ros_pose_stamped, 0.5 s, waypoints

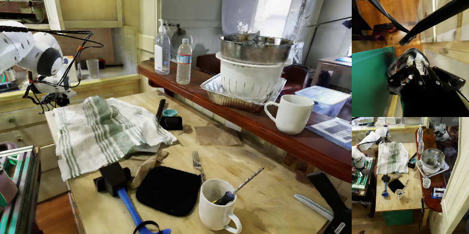R 177 712 -164, -5 2 -100, 1 100 1, 23. Camera 285 -588 467, 40 79 -46, 90 -43 4
pose: {position: {x: 0.1766, y: 0.7117, z: -0.1644}, orientation: {x: -0.002, y: -1.000, z: -0.007, w: 0.027}}
gripper: {position: 0.0232}

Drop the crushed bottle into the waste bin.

pose: {position: {x: 0.1740, y: 0.7152, z: -0.1655}, orientation: {x: 0.001, y: -0.999, z: 0.002, w: 0.035}}
gripper: {position: 0.0000}
